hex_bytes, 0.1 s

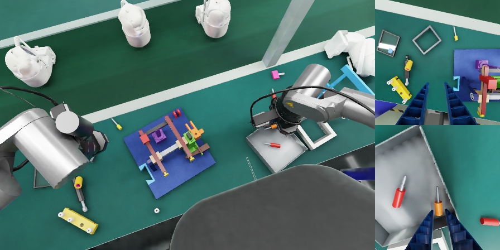R 318 850 303, 6 100 2, -29 0 96, 20. L -254 665 158, -13 97 22, 85 0 53, 28. Camera 878, 0 94 33, 100 0 0

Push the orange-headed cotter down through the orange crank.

800802814800800800CD0800800800800800800BAE
